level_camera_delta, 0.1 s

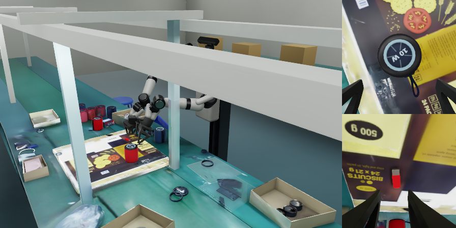R -261 776 1768, -23 95 21, -70 -1 -71, 34. L -183 705 1536, -49 86 -11, -23 -1 97, 89. Camera 859, 0 34 94, 100 0 0

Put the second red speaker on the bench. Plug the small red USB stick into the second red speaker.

R503502498499499499501 L500500500500500500501
